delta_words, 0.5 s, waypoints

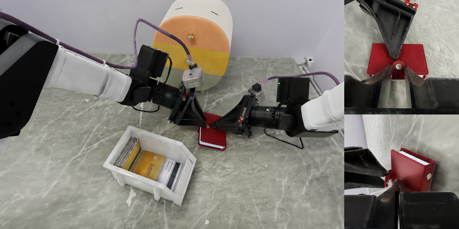R 138 463 381, -81 39 44, 43 90 -2, 0. L 93 441 375, 94 29 -15, -14 -6 -99, 19. Camera 501, 2 75 66, 100 -3 0

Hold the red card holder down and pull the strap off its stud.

R right 6 down 14 near 4 tipnear 2 cw 2 tipright 2 L left 7 down 14 tipnear 2 ccw 1 tipleft 2 close 7
